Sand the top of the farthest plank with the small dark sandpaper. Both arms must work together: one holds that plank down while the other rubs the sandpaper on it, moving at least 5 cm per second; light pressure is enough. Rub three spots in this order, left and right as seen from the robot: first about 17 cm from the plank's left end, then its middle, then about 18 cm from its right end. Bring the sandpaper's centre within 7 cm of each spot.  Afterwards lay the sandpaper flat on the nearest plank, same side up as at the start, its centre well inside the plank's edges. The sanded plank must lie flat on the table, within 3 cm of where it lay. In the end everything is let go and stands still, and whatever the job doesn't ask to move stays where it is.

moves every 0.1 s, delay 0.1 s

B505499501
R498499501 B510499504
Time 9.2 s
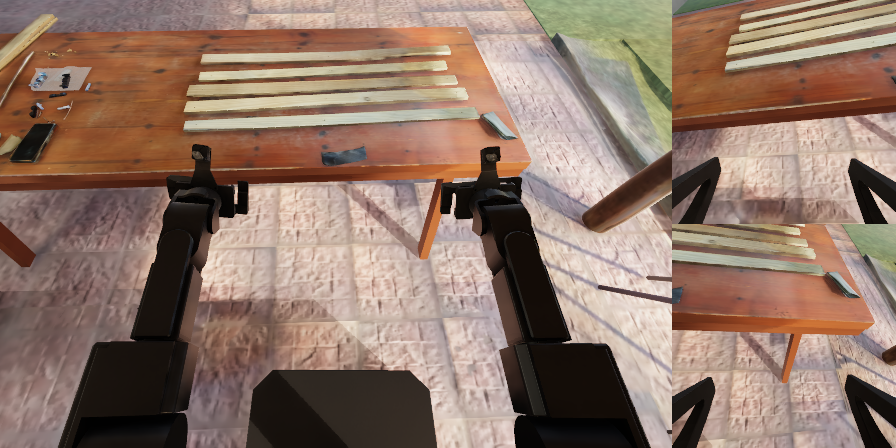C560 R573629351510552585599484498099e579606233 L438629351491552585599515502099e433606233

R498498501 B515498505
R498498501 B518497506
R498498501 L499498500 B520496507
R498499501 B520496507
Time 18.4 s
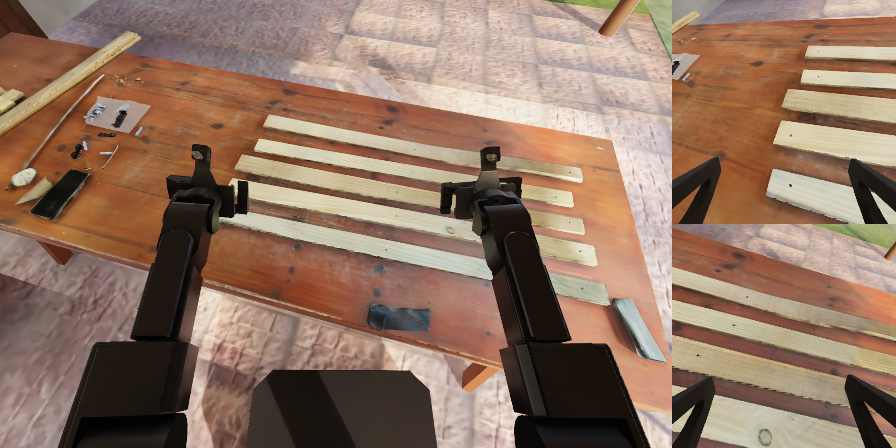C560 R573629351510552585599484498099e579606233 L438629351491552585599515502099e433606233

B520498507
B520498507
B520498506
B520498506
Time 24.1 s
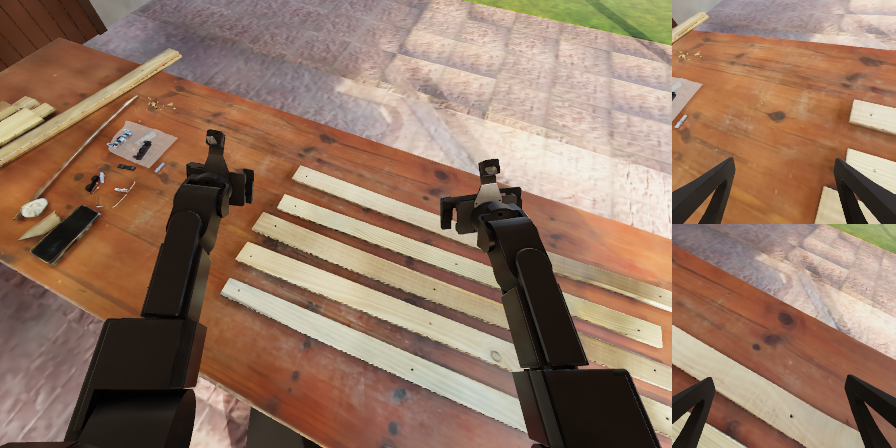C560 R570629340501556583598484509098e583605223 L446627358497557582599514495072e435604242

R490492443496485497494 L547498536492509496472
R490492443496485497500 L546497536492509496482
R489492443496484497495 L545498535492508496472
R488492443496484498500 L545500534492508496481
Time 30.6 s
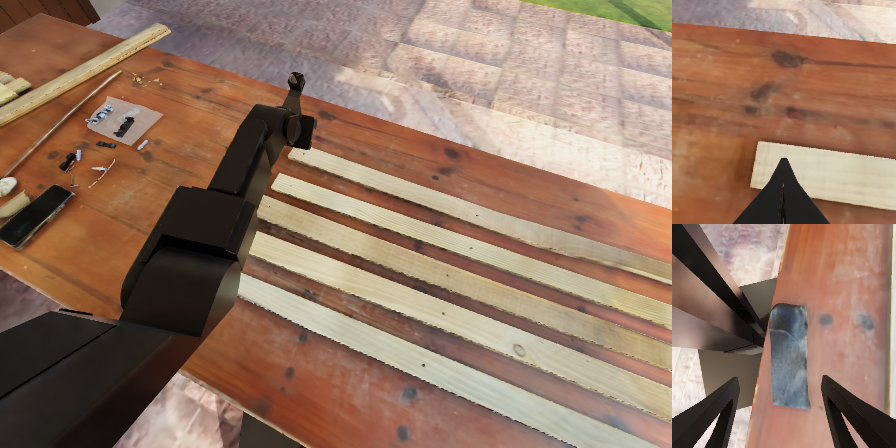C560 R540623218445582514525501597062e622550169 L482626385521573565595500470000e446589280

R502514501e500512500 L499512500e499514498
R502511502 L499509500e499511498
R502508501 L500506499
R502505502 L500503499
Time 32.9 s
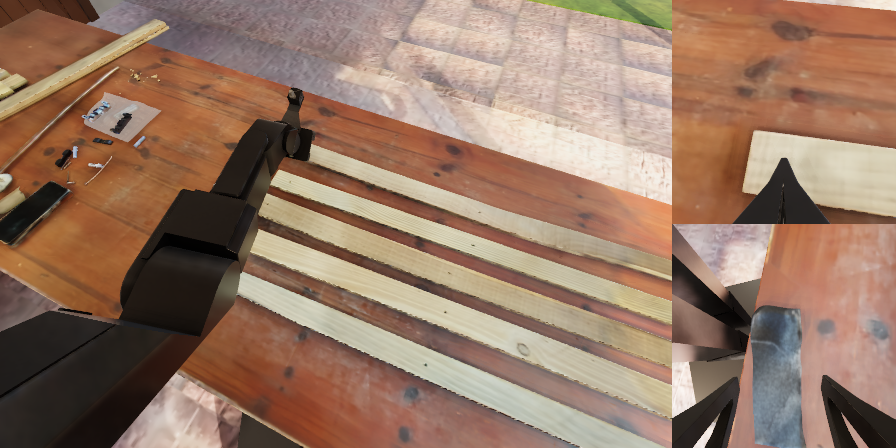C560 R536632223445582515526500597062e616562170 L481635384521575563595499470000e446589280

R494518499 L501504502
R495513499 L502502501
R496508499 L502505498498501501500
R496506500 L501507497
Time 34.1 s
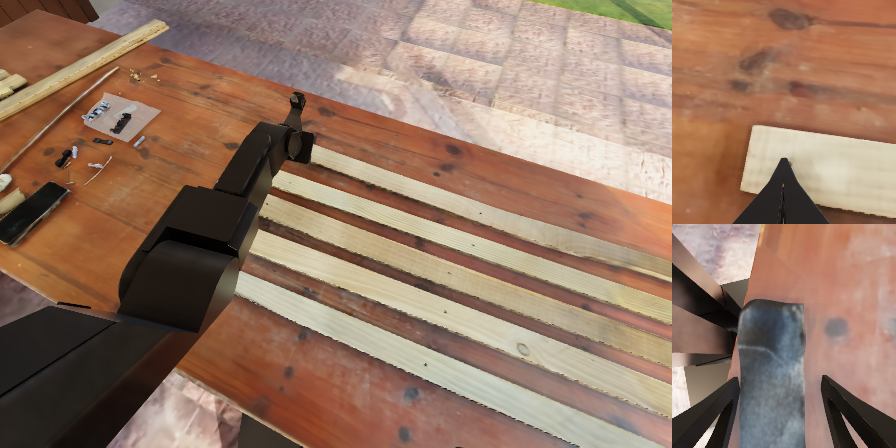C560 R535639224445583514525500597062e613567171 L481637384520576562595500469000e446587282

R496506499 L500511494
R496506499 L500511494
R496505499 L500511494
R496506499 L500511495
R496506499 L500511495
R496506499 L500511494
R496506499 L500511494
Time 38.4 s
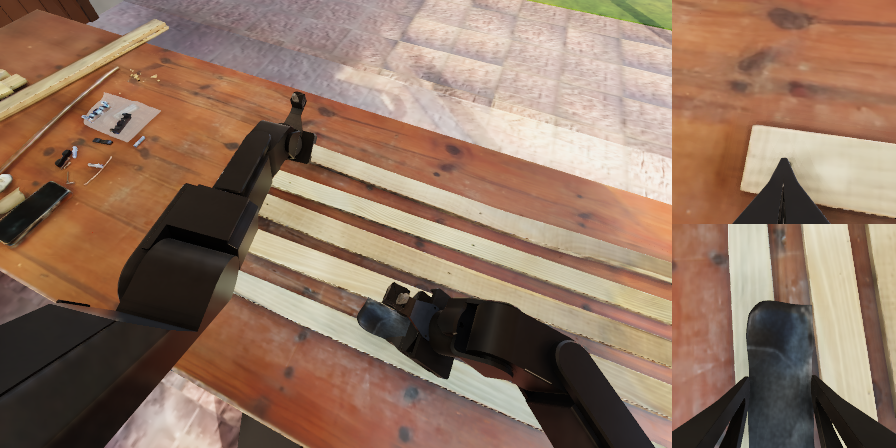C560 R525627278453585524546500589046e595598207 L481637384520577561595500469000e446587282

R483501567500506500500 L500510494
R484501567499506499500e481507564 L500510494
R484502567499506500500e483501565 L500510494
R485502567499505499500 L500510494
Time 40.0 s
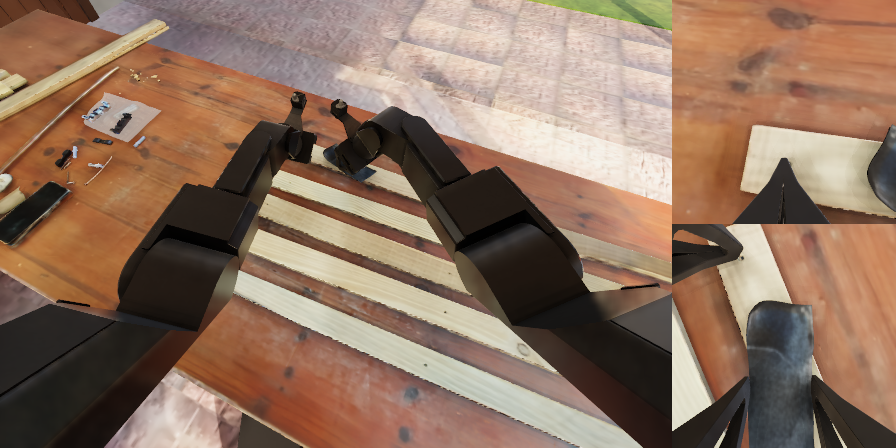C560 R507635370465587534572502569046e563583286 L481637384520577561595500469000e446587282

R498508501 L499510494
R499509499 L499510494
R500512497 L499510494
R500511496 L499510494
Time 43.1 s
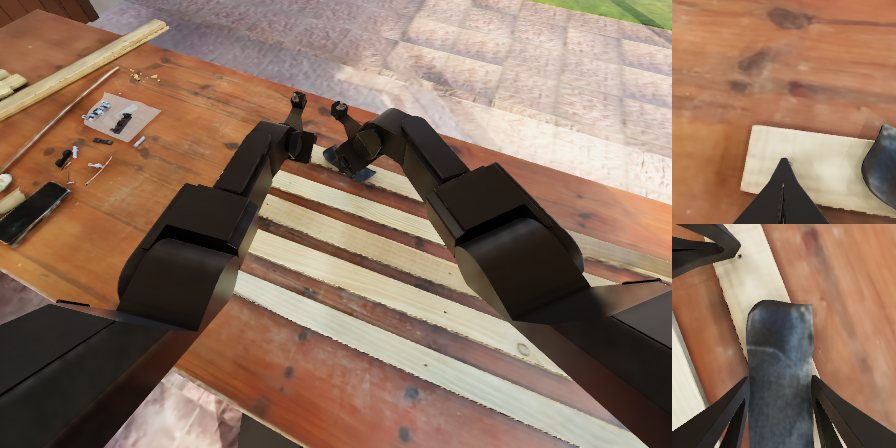C560 R506635371463586535571502570046e564582287 L481637384520577561595500469000e446587282

R518514491 L498510495
R525507489 L498510495
R531509484 L498510495
R533507483 L498510495
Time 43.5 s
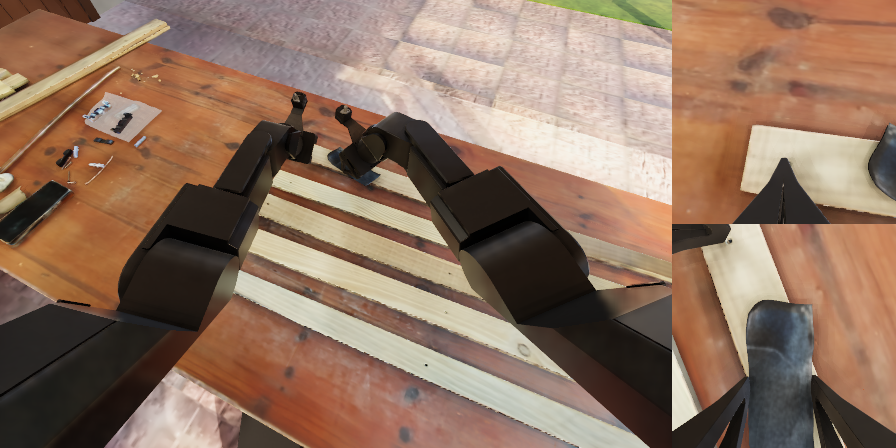C560 R511637369465587535571501570046e566583286 L482637384520577561595500469000e446587282

R534507483 L498510494
R541501483 L498510495
R546496482 L498510495
R559495477 L498510495
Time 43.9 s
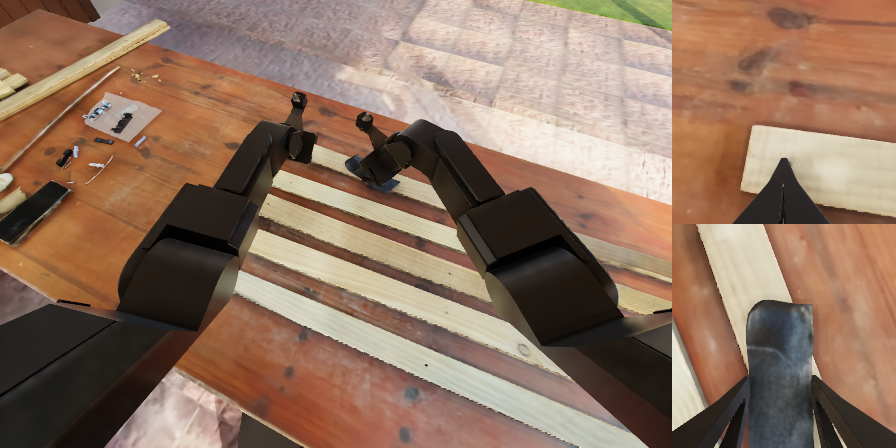C560 R523636363465588533571502570046e576588278 L482637384520577561595500469000e446587282

R566494472 L498510495
R572496468503501500500 L498510494
R571496469503501500500 L498510495
R561499472 L498510495
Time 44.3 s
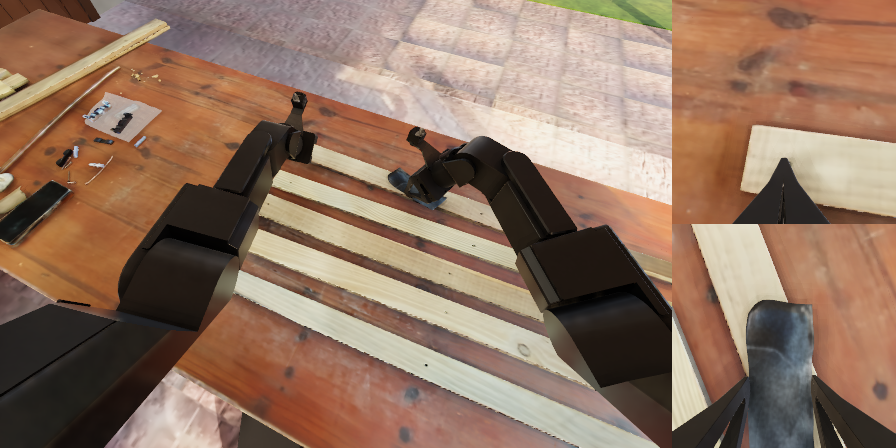C560 R548636352465588533572502570046e593590264 L482637384520577561595500469000e446587282

R553502476 L498510495
R541506478e530492475 L498510495
R537510478 L498510495
R535508479 L498510495
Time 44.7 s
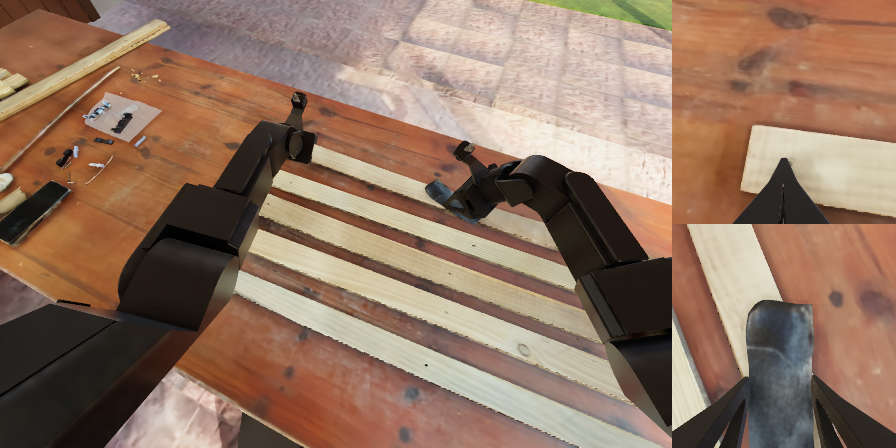C560 R567636344464586536572501569046e606588253 L482637384520577561595500469000e446587282

R533508478 L498510495
R534508479 L498510495
R535507480498501498500 L498510494
R532502483 L498510494
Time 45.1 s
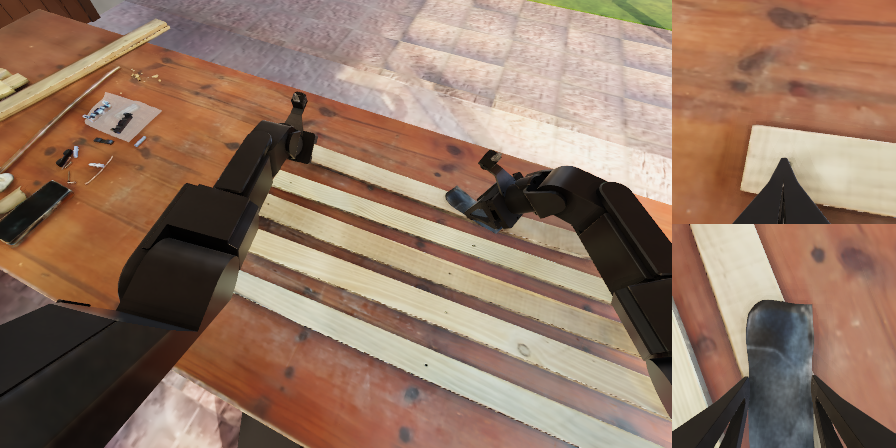C560 R577636339463585537571501570046e613584248 L482637384520577561595500469000e446587282

R531498486498501498500 L498510495
R515495493 L498510495
R498493501 L498510495
R468495512 L498510495
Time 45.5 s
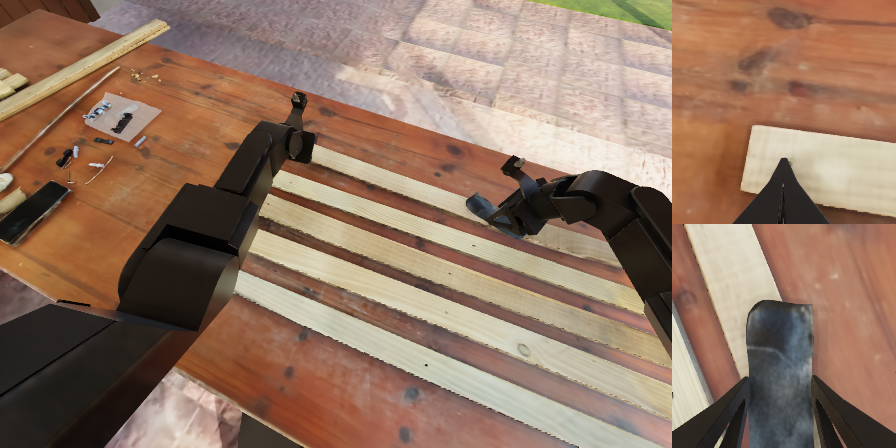C560 R586636335467588534572501569046e617582246 L482637384520577561595500469000e446587282

R446497522 L498510495
R448501518502497502500 L498510494
R464504508501496502500 L498510494
R497506497 L499510494
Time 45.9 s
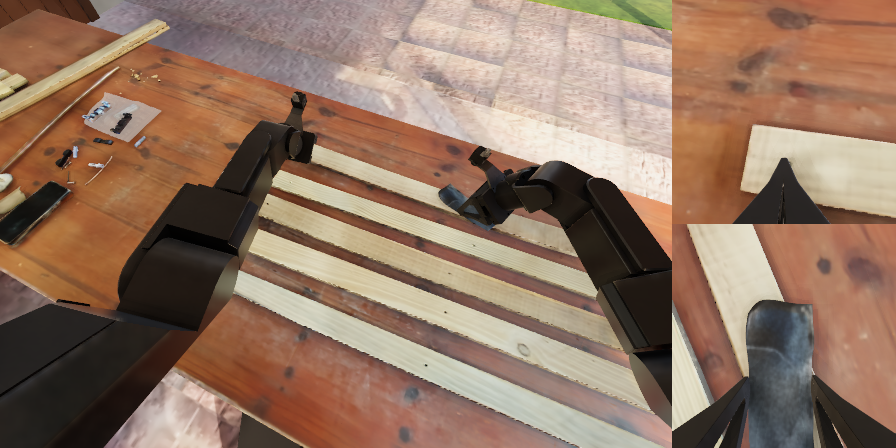C560 R571636341465587535572502569046e610586250 L481637384520577561595500469000e446587282

R510509491 L498510495
R521508487 L498510494
R530507484 L498510494
R535507481 L498510494
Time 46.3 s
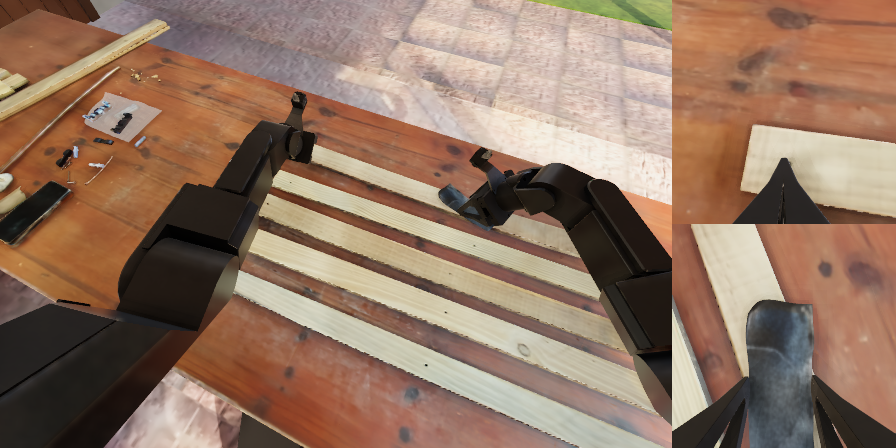C560 R573636340463586536571501570046e611586250 L482637384520577561595500469000e446587282

R536507480498502498500 L498510494
R541502480498502498500 L498510494
R545497480 L498510494
R559495476498501498500 L498510494
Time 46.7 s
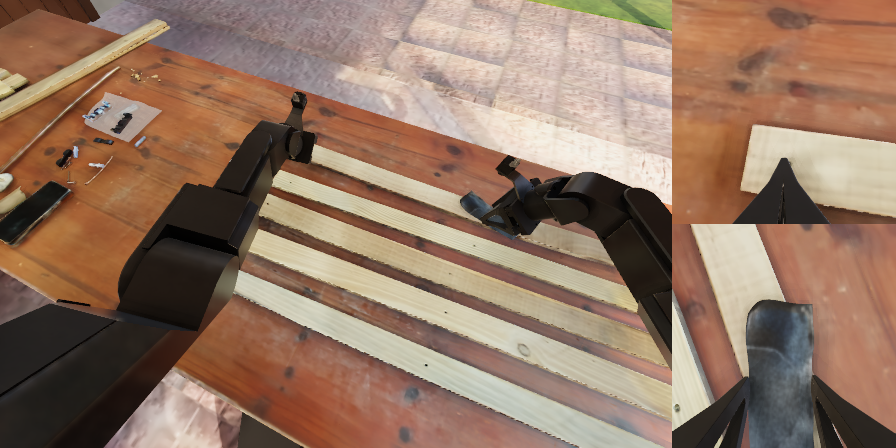C560 R585636335464586535571501570046e618581244 L482637384520577561595500469000e446587282

R567494474 L498510494
R574498472498502497500 L498510494
R573500472498502497500 L498510495
R564503475498502498500 L498510495
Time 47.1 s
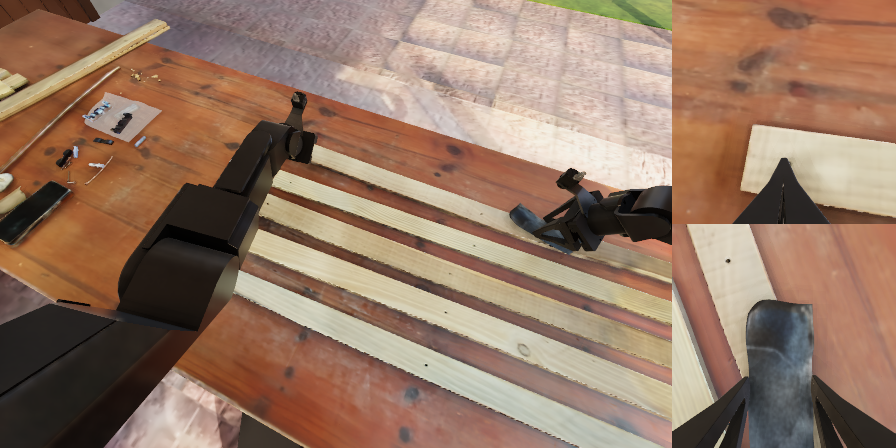C560 R610634325465587534571501571046e629571237 L481637384520577561595500469000e446587282

R558507476498502498500 L498510495
R547510479498502498500 L498510495
R539509481 L498510495
R537508482498502498500 L498510494
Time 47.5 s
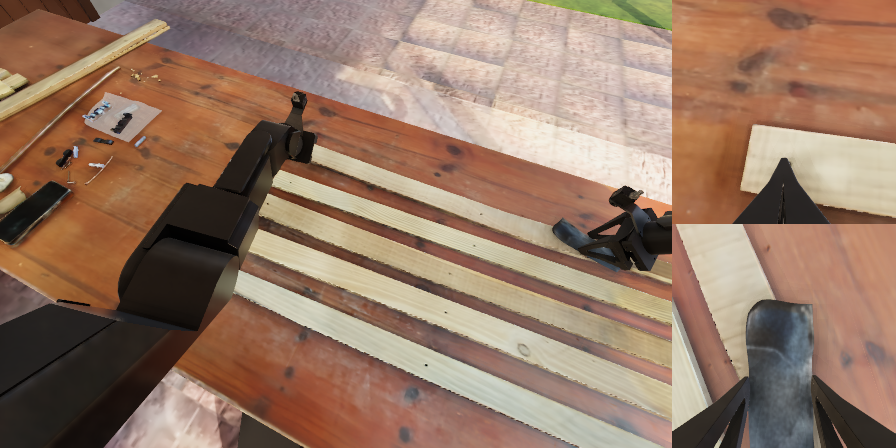C560 R629636317465587535571501570046e634563235 L482637384520576561595500468000e446587282

R537506482497502498500 L498511494
R537505483496501497500 L498511494
R536504483496501497500 L498511494
R533499485497501498500 L498511494
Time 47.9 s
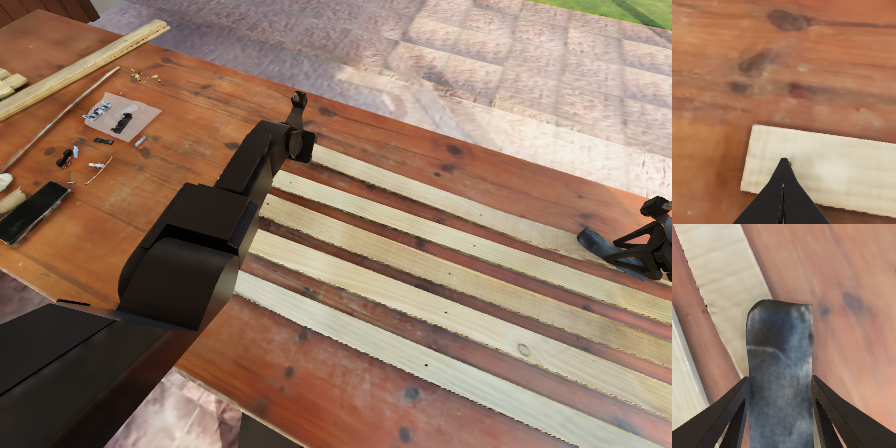C560 R640636313464587535571501570046e637558236 L482637384520576561595500468000e446587282

R530493489497501498500 L498511494
R514492496498501498500 L498511494
R497492503 L498511494
R469496513 L498510494
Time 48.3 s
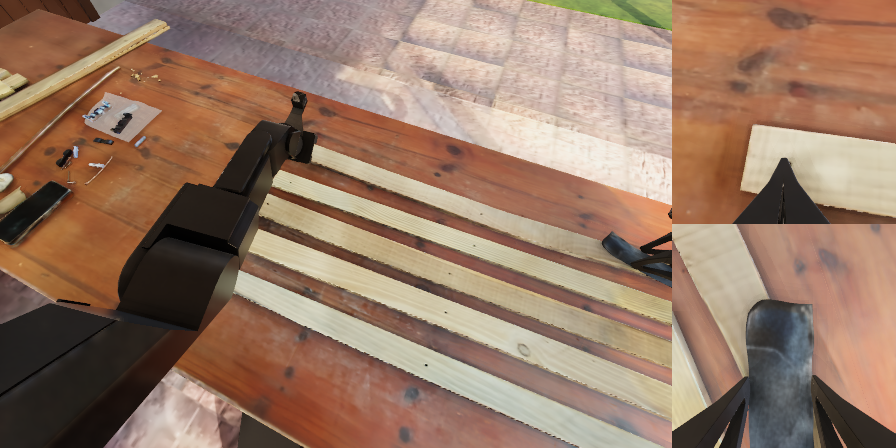C560 R649634309468589532573502568046e638554238 L482637384520577561595500468000e446587282

R448500519 L499510494
R449505518503496502500 L498510494
R465508509503495502500 L499510494
R496506498 L498510494
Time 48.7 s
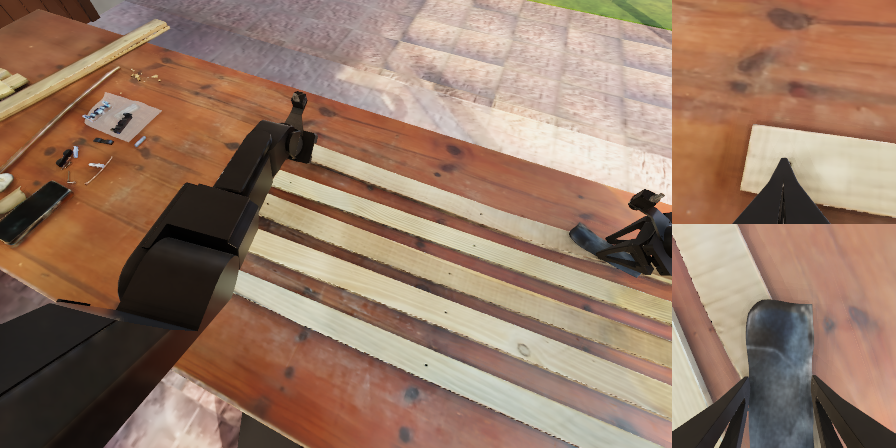C560 R634635315467588533573502569046e636561236 L482637384520577561595500468000e446587282

R508508491 L498510494
R520507486 L498510494
R530505483497501498500 L498510494
R537503482496502496500 L498511494
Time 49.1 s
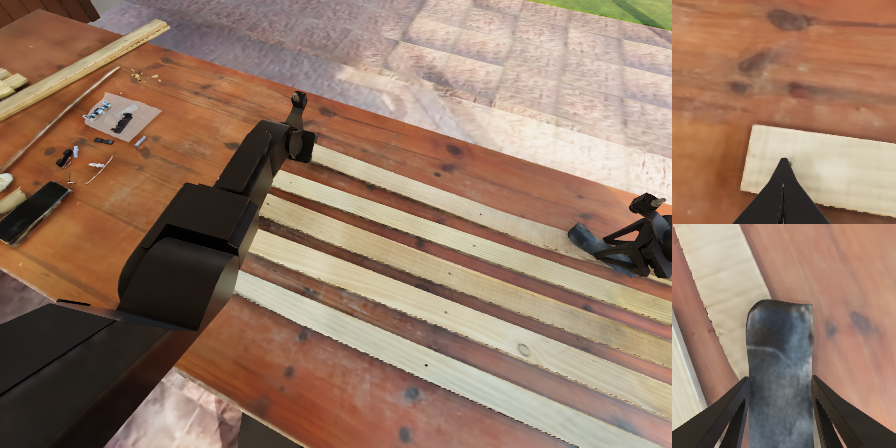C560 R636636314464586536571501570046e636560236 L482637384520577561595500468000e446587282

R535504482496501497500 L498511494
R526503487497500498500 L498511494
R521503489497501498500 L498511494
R512502491 L498511494
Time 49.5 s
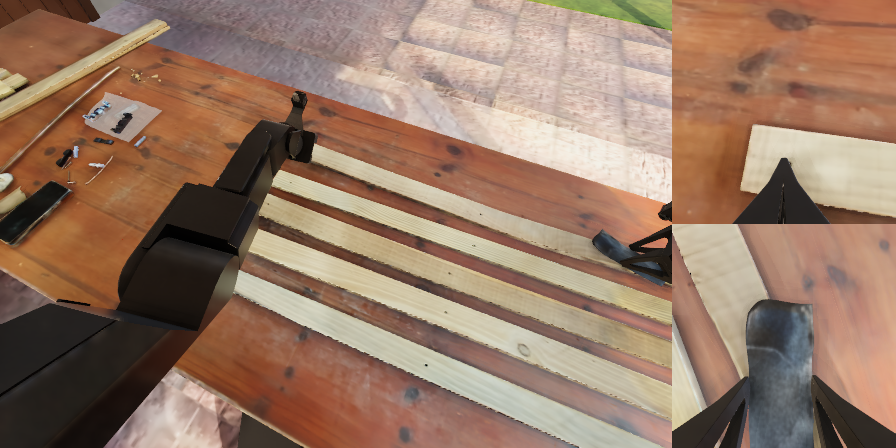C560 R646636311465587535571501570046e638555238 L482637384520577561595500468000e446587282

R508503493497501498500 L498511494
R505503495 L498511494
R504503495 L498511494
R504503495 L498511494
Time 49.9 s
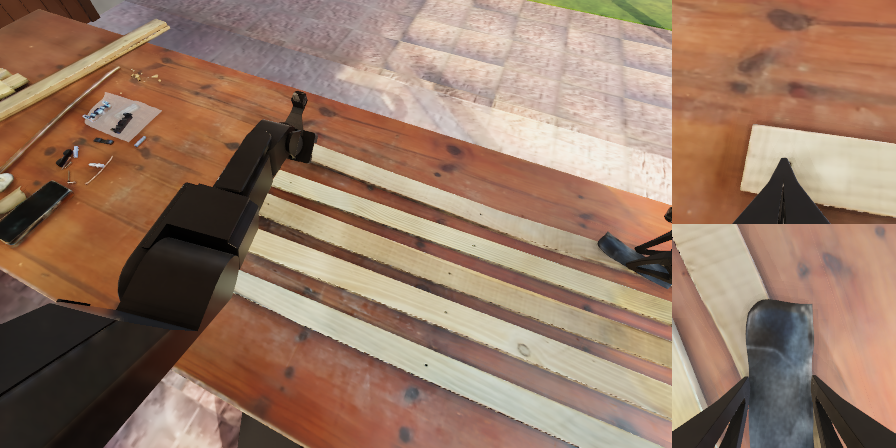C560 R648636310466588534572501569046e638555239 L482637384520577561595500468000e446587282

R503502496 L498511494
R503502497 L498511494
R503501497 L498511494
R502501498 L498511494
R501501498 L498511494
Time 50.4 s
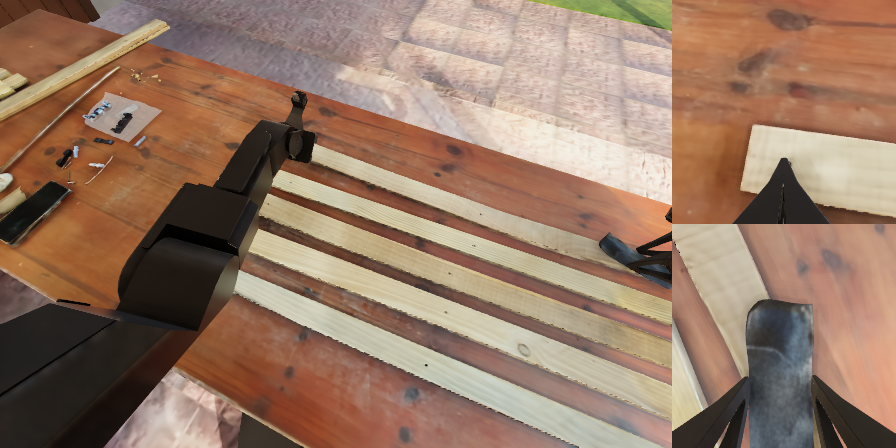C560 R649636309467588534572501569046e638554239 L482637384520577561595500468000e446587282

L498511494
L498511494
L498511494
L498511494
L498511494
L498511494
L498511494
L498511494
L498511494
L498511494
L498511494
R499502501 L498511494
R499502502502500502500 L498511494
R498502503504500503500 L498511494
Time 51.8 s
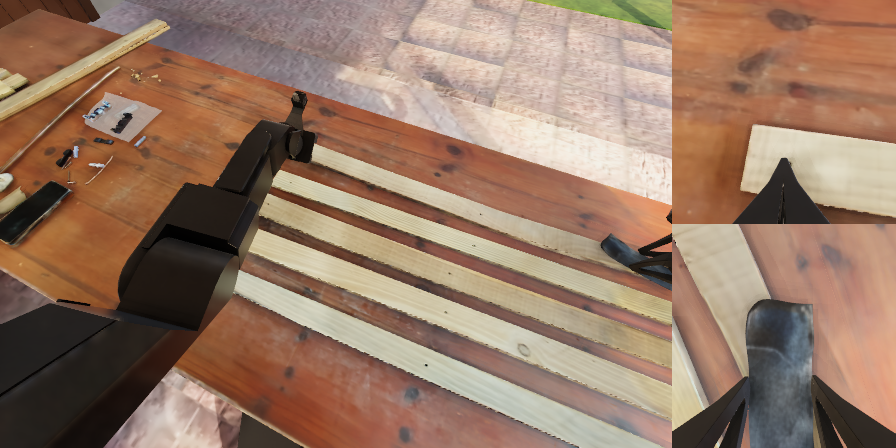C560 R649636309467588534572501569046e638554238 L482637384520577561595500468000e446587282

R499502503503500503500 L498511494
R499502504503500504500 L498511494
R500502504502501502514 L498511494
R500503503500501500505 L498511494
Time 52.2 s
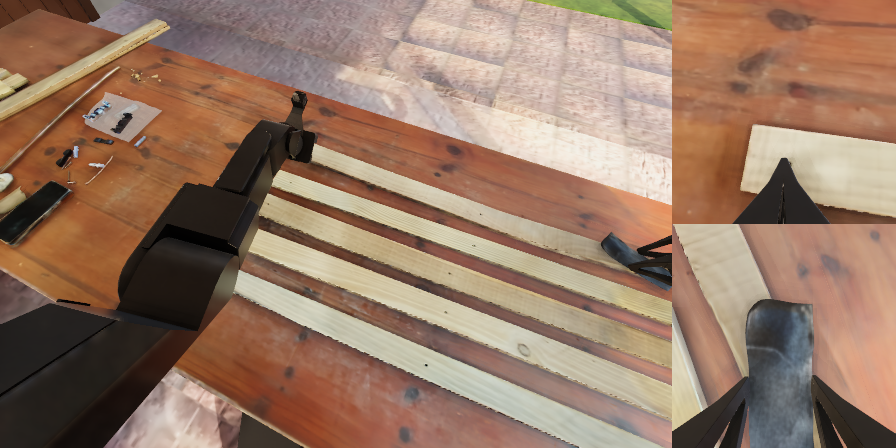C560 R649636309463585538572501570048e638554239 L482637384520577561595500468000e446587282

R498502503 L498511494
R498501503 L498511494
R498501503 L498511494
R498501504 L498511494
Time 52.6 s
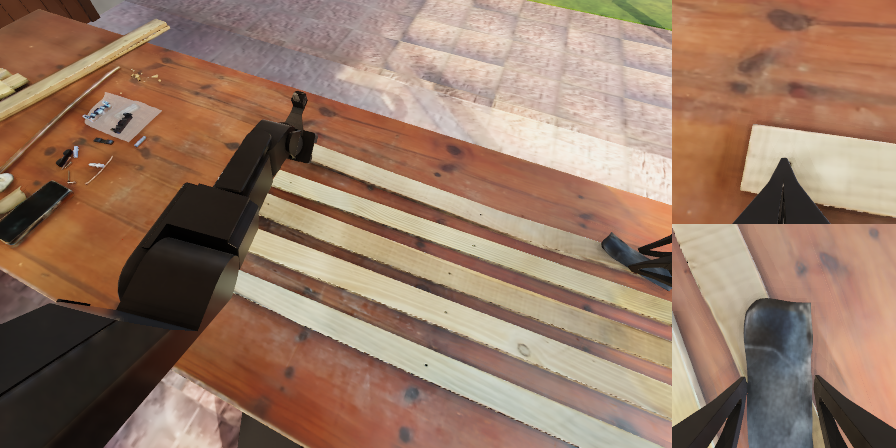C560 R649636309463585538572501569051e638554239 L482637384520576561595500468000e446587282

R498502503 L498511494
R498502503501500501494 L498511494
R498502502500500501494 L498511494
R498502502500499499489 L498511494
R499502503500500499489 L498511494
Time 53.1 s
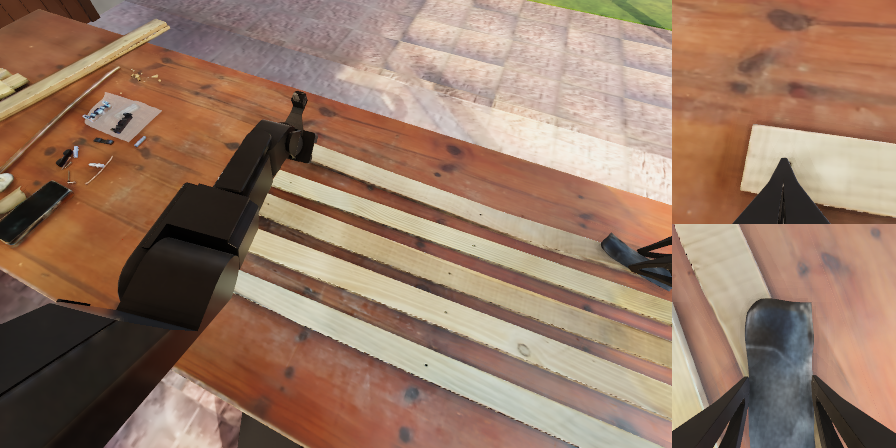C560 R649636309462584538572502569047e638554239 L482637384520576561595500468000e446587282

R498502503501500499489 L498511494
R498501504501499500494 L498511494
R498501504501499500494 L498511494
R498502502500500499494 L498511494
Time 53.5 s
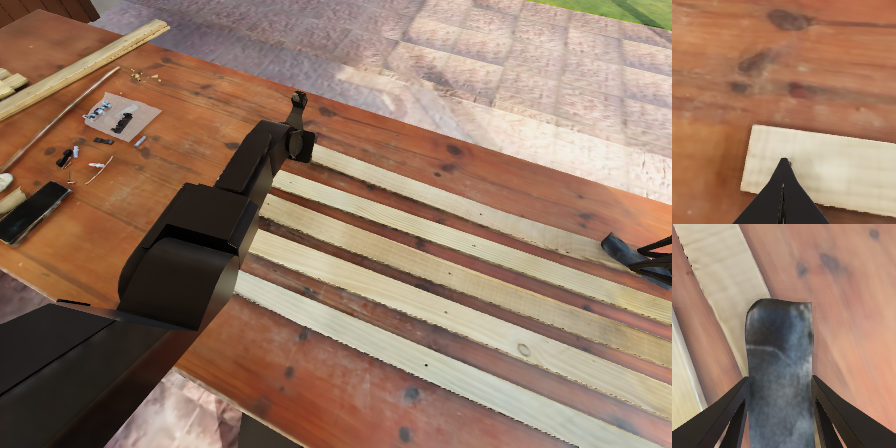C560 R649636309462584538572502569046e638554240 L482637384520577561595500468000e446587282

R498502502500500500505 L498511494
R498501503 L498511494
R498501503 L498511494
R498502501 L498511494
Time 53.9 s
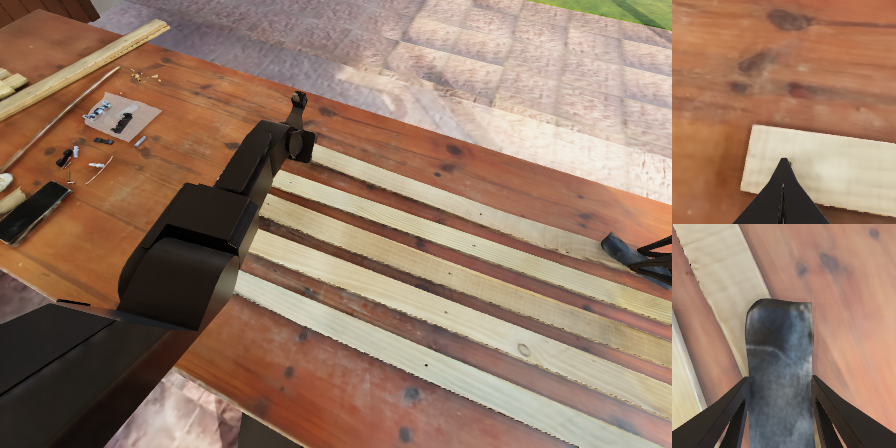C560 R649636309462584538572502569046e638554240 L482637384520577561595500468000e446587282

R498502501 L498511494
R498502502 L498511494
R498502502 L498511494
R498502501 L498511494
R498502501 L498511494
R498502501 L498511494
R498501502 L498511494
R498501502 L498511494
R498502502500500500507 L497509496499499500507
R498502503 L495506498
R498502504 L496502500500499499500
R497502504 L496498502502499499500
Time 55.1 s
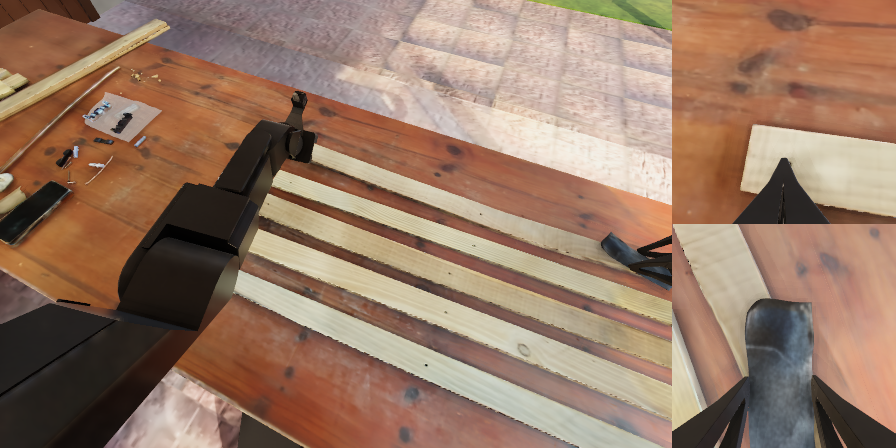C560 R649636309462585537572502569046e638554240 L482637384520576561595500468000e446587282

R497502503 L496492503
R497502503 L497486503
R498498504502499499500 L497474501503500499500
R499495504 L497463501504500498500
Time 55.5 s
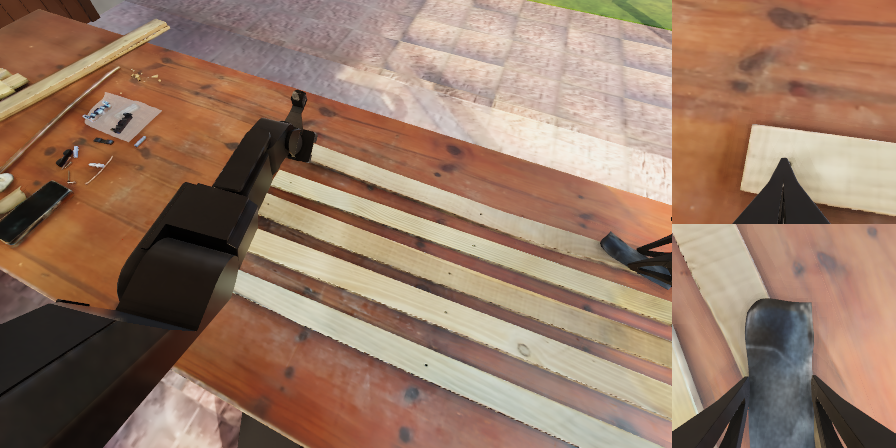C560 R649637310463585538573501569046e638554240 L481636383520578559595500468000e445588281

R501489504502499499500 L495458494506499498516
R503487504503499499500 L493451491508499498516
R499476501503499499500 L492454482508500498529
R497468496 L489459477508500498520
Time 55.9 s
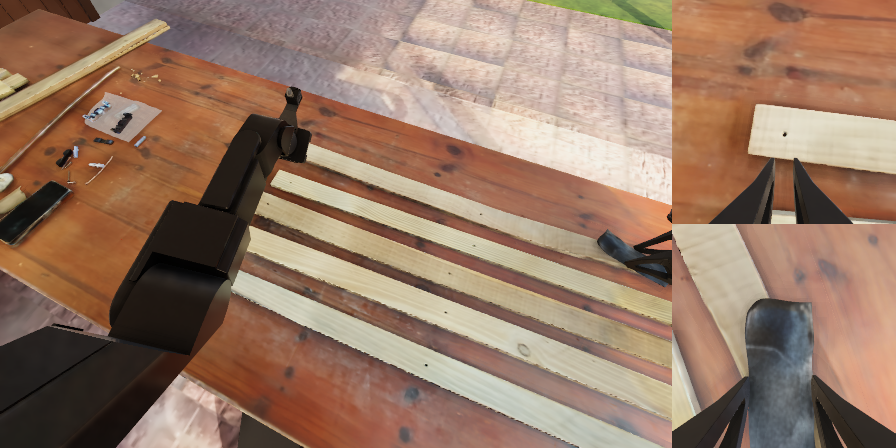C560 R648636311463585538573501569046e638554238 L479629375520580557595499468018e442592274

R487470487503496498500 L488462475508500498528
R474478482503493499500 L488463475508499499519
R464488477501491499500e508487467 L491464484508499499518
R462489480502492499500e507485471 L495467491508500498510
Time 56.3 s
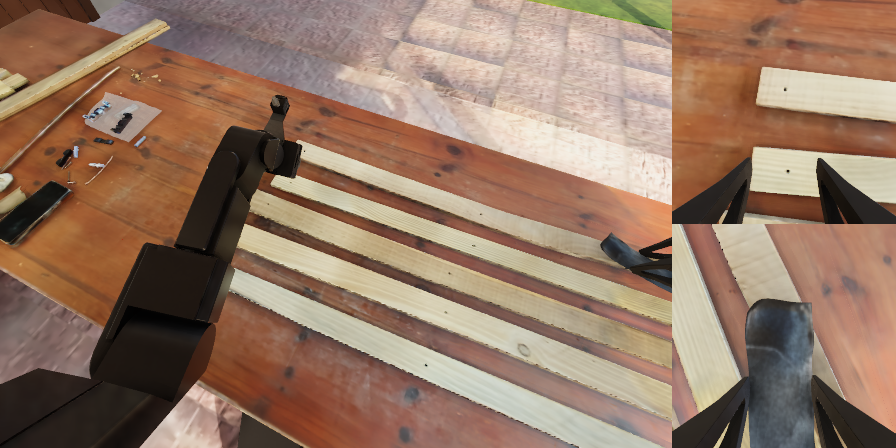C560 R640630304462585537571501570046e641552226 L475624362520580557595499468052e438598262

R463488478502491498500 L496472500507500498505
R461489478502491500500 L496477504506499499500
R459489479502492501500 L497481507506499499500
R461489480502492500500 L499481507506499499500
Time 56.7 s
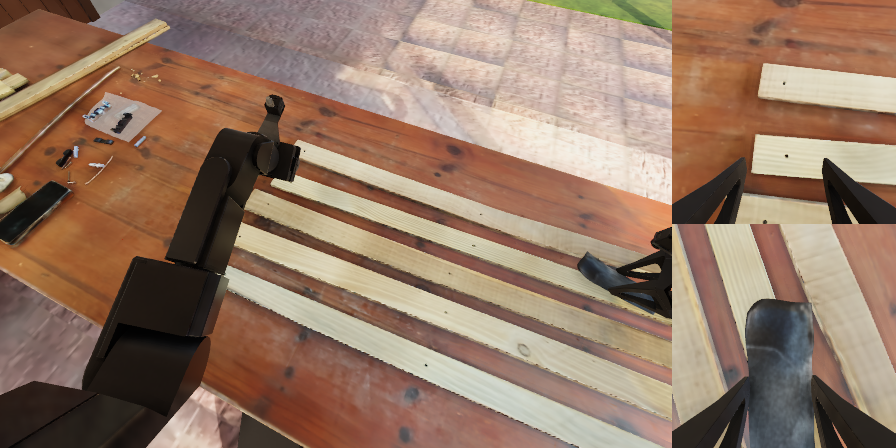C560 R626630294460585534566501576046e642549216 L474621359521579558595499468058e436600259

R460489479502492500500 L498482506505499499500
R459489480502492500500 L499482506505500499500
R457490479502492501500 L499486505504500500500
R455492479502492502500 L499491504
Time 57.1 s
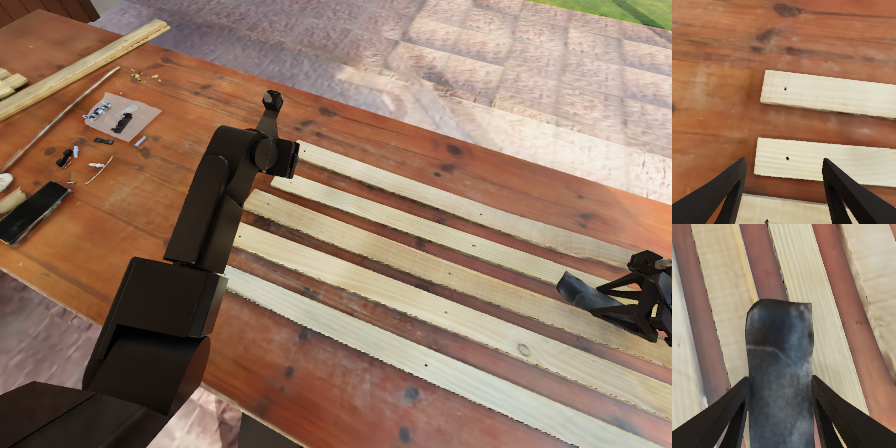C560 R612629285459586531560500580046e641547208 L474618359521577560595499469058e436600259

R455492477502492502500 L499494504
R457492478502493501500 L499497503
R458492478502493501500 L499497502
R457492478502493502500 L499497502
